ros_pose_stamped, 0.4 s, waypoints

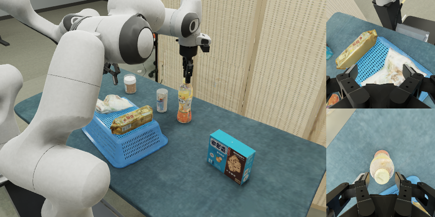R 697 -35 231, 0 0 -100, -65 -76 0, 50. L 396 153 229, -28 -59 -76, -62 71 -33, 85. Camera -112 -692 754, 59 59 -55, 70 -71 0
right_pose: {position: {x: 0.6973, y: -0.0346, z: 0.2306}, orientation: {x: -0.937, y: 0.349, z: 0.003, w: 0.000}}
right_gripper: {position: 0.0500}
left_pose: {position: {x: 0.3963, y: 0.1527, z: 0.2291}, orientation: {x: 0.281, y: -0.895, z: 0.256, w: 0.234}}
left_gripper: {position: 0.0847}

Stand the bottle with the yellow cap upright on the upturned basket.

right_pose: {position: {x: 0.6972, y: -0.0350, z: 0.2251}, orientation: {x: -0.936, y: 0.352, z: 0.002, w: 0.000}}
right_gripper: {position: 0.0062}
left_pose: {position: {x: 0.3940, y: 0.1521, z: 0.2352}, orientation: {x: 0.340, y: -0.849, z: 0.300, w: 0.272}}
left_gripper: {position: 0.0846}
